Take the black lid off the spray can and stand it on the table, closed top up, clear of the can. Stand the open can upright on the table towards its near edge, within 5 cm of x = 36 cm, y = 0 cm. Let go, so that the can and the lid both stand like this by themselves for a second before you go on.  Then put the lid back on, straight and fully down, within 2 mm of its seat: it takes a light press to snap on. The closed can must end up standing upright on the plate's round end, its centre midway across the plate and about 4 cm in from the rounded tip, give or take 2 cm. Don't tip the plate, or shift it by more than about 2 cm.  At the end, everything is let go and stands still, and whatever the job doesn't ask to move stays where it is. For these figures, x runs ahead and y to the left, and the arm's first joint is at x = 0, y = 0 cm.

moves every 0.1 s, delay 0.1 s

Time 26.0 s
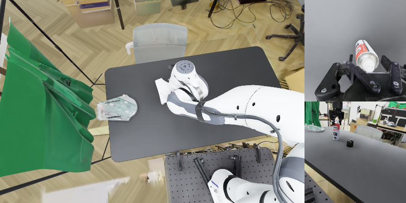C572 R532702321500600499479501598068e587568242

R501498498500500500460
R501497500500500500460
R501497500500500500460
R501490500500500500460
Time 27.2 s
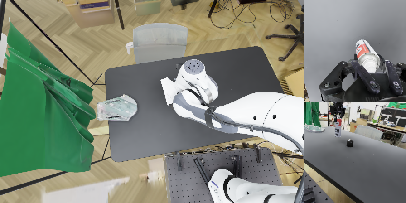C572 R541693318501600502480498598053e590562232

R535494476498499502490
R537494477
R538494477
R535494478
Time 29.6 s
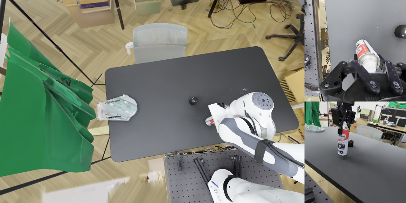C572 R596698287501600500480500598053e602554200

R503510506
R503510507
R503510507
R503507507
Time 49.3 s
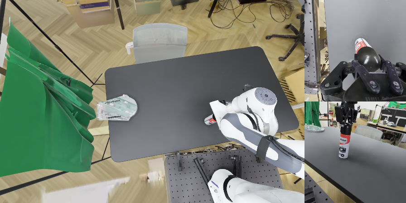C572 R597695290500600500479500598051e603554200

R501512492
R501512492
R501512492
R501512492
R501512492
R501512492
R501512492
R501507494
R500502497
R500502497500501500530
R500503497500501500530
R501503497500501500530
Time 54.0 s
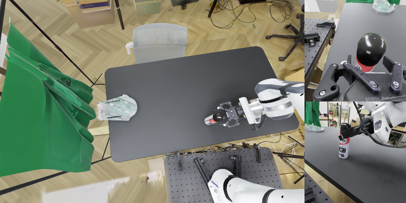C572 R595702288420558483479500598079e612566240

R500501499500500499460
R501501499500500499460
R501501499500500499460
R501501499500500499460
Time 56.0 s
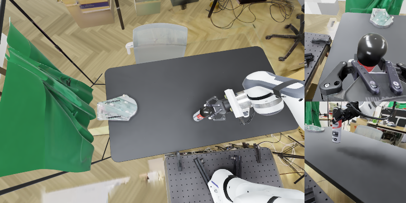C572 R570688292422559480476501597053e605559227

R459492510500504500490
R466492508500504500490
R462492509500503500490
R458492511500503500490
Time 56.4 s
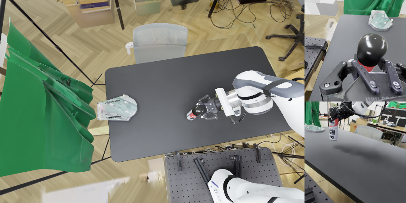C572 R560688294422559480476501597053e603559227

R466492511500504501490
R461493512500503501490
R458493514500503501490
R466494514500503500490
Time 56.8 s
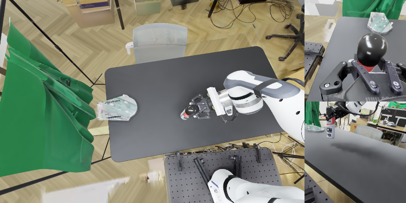C572 R550687295422559480476500597053e600559227

R461495515500503500490
R457496516500503500490
R464497515500504501490
R460497516499503501490
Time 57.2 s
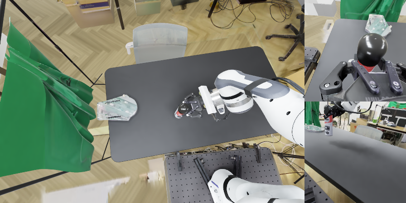C572 R539687296422560481476500597053e597560228

R456497516499503501490
R464497516499503501490
R459497516499503501490
R456497516499503501490
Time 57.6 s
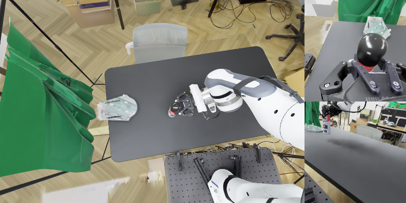C572 R529687298422560481476500597053e594561230

R463497515499504501490
R459497515499503501490
R455496516499503501490
R462496515499503501490
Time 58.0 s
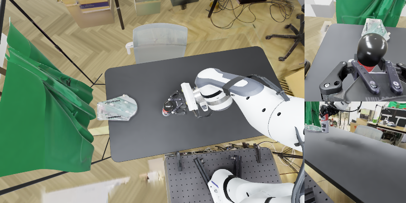C572 R520687300422560481476500597053e591562232

R458496516499503501490
R454496516499504501490
R462496515499504502490
R457496515499503502490
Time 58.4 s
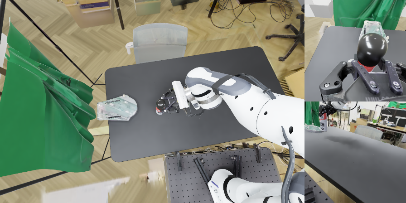C572 R509687302422560481476500597053e588564234

R454497515499503502490
R461496515499504502490
R457496515499504502490
R453496516499503502490
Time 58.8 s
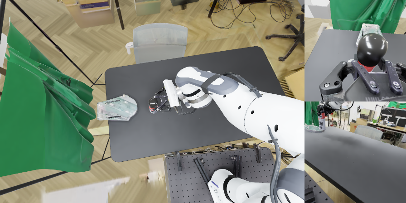C572 R499687304422560481476500597053e584566237

R461495514499503502490
R456495515499503502490
R453496516499504502490
R460495514498504502490
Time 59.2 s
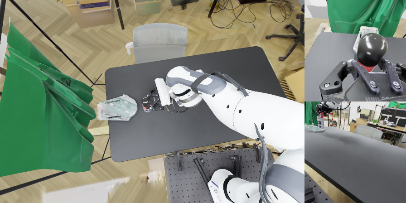C572 R489687306422560481476499597053e580569240

R456497514498504502490
R455498515498504502490
R460498514499504502490
R462502513499503502490
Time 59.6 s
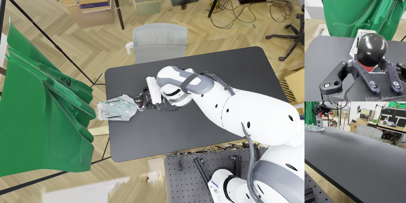C572 R479688308423560481476499597053e576573242

R466505512498503502490
R470506512498503502490
R474504512498503502490
R478504511498504502490
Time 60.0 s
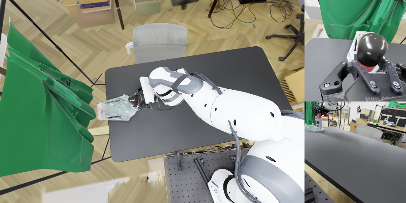C572 R472691310423560481476499597053e572576245

R481502509499504502490
R482502508499503502490
R483501507499503502490
R484499507499503502490
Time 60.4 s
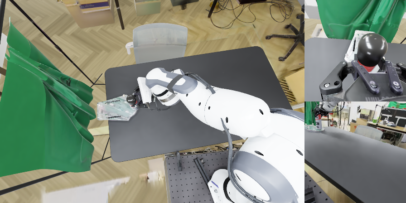C572 R469694311423561481476500597053e570579247

R485499507499503502490
R485500507498503503490
R487499507498503503490
R488497506498504503490
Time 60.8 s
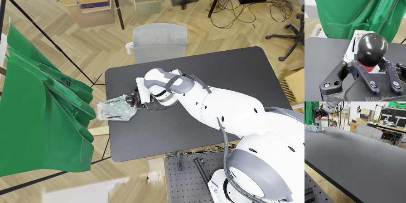C572 R467696311423561481476500597053e569581248

R489495506499504503490
R490492505499503503490
R490492505499503503490
R490492505499503503490
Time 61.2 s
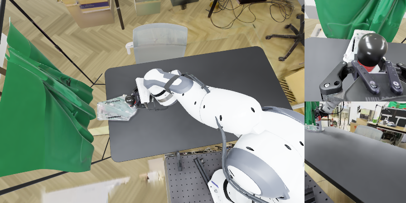C572 R467697311423561481476500597053e569582249

R492493505499503502490
R495496504
R499498503
R501499502
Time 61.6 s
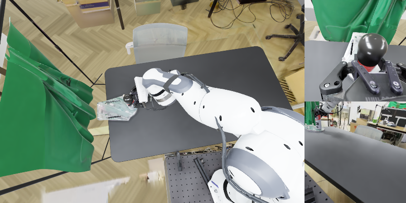C572 R464695312421559483479500598053e568582249

hold
hold
hold
R499500498
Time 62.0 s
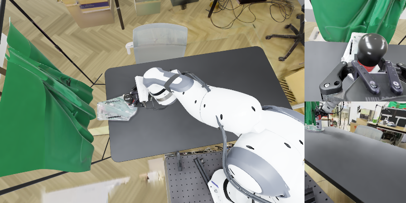C572 R464695313421559483479500598053e569582249

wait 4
R497502500
R494503501
R493505501
R493507502
R495508502
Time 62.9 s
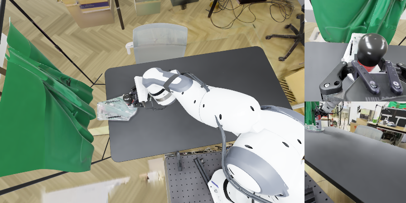C572 R463695313421558483479501598053e569583250

R497509501
R497507501
R498504501
R498503501
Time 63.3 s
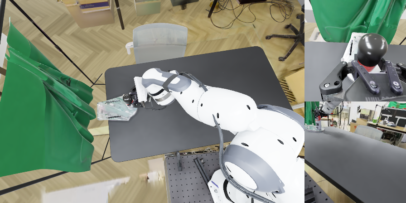C572 R463697313421558482479501598053e568584251

R498503501
R499503500501500499536
R499503500501500499536
R499503500501500499536
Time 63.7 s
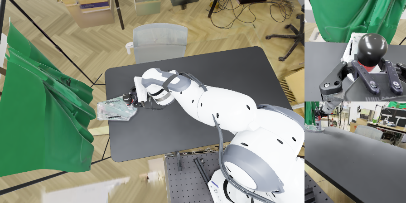C572 R463697313421558483479501598057e568584251

R500503500501500499527
R504500501500500499518
R509496502500500500510
R517487503
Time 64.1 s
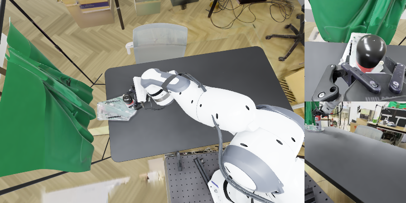C572 R462697313421559483479500598087e568584250

R524479505
R531471505
R537466501
R537468495498497499500
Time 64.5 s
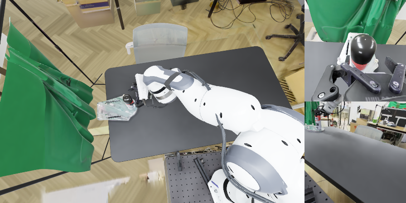C572 R465693317420558486481499598088e569583250

R536471491498497499500
R531478488498497498500
R527483486498497498500
R522489485497496498500
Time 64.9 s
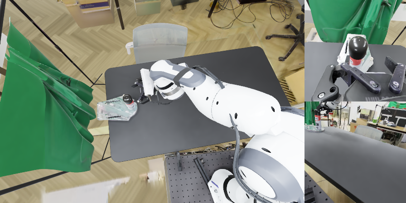C572 R471686320420558487482498598088e573578248

R518493485497496498500
R515496487497497499500
R514497488498497499500
R514496488498497499500
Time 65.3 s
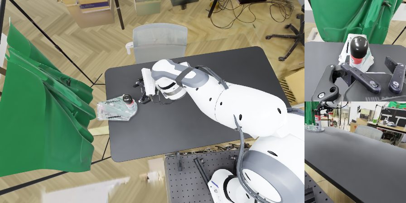C572 R473684319420558486482498598088e574576246

R513496489498497499500
R512495490498498499500
R509496493
R505497496
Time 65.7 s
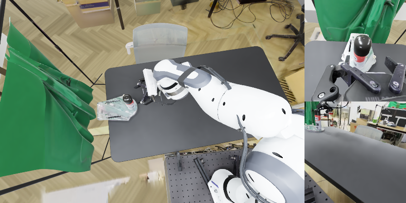C572 R475684317421558484480500598088e575575246

R501499498
hold
R498502501
R498502501
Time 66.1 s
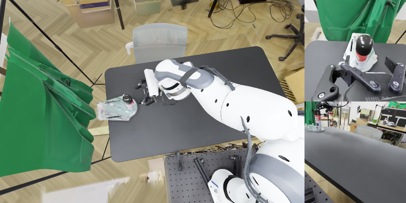C572 R476683316421559483479501598088e576574245

R498502501
R498501501
R498501501
R498501501
R498501501
R498501501
R498501501
R498501501
R498501501
R498501502
R499501502
R499501502
R499501502
R499501503
R499500503
R499500502
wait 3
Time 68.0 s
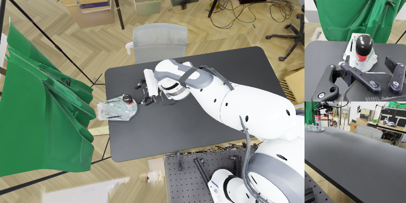C572 R476683316421559483479501598088e576575245

hold
hold
hold
hold
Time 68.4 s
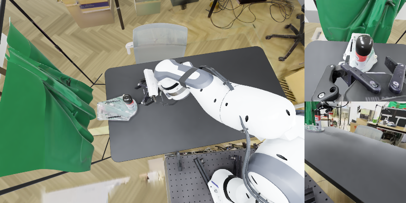C572 R476683316421559483479501598088e576575245

hold
hold
hold
hold
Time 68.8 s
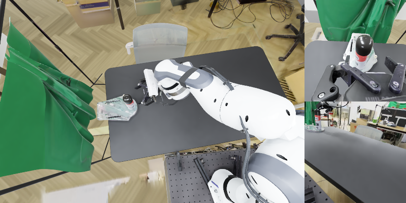C572 R476683316421559483479501598088e576575245

hold
hold
hold
hold
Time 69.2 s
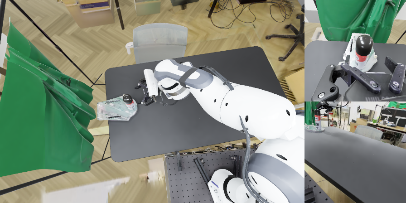C572 R476683316421559483479501598088e576575245

done
